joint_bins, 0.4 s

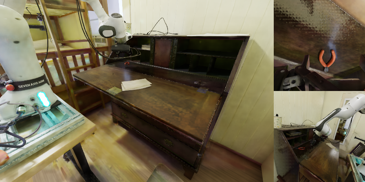R joints 1 21 4 -122 52 165 -76, 655 43 77, 41 26 -88, -53 85 0, 88. Camera -74 -659 282, 69 54 -47, 61 -79 -2

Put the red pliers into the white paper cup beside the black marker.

112 155 151 149 160 141 91 255
